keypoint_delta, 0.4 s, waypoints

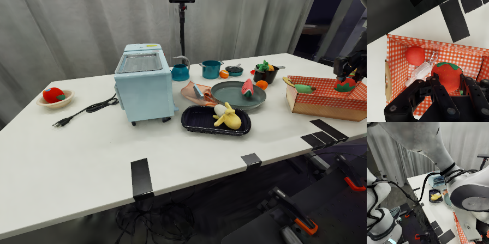R 568 246 498, 0 100 -2, -98 0 17, 35. Camera 375, -2 62 78, 100 3 0

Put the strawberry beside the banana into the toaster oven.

R497441492465499509534499497
